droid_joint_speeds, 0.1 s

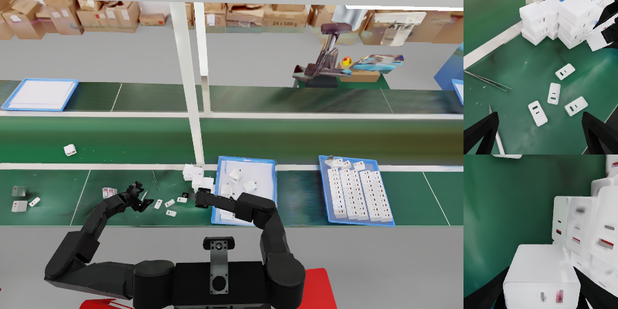R joints -56 0 86 -66 -30 6 71, 484 96 52, 43 1 -90, 89 -16 42, 55. L joints 29 -69 -42 83 63 -36 -24, 444 373 169, 54 -55 -64, -71 -71 1, 82. Camera -116 -16 1338, 57 -3 -82, -2 -100 2

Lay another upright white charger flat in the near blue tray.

[-0.04, 0.09, -0.07, -0.26, -0.04, -0.01, 0.17, 0.48, 0.00, 0.00, 0.00, 0.00, 0.00, 0.00, 0.00, 0.17]
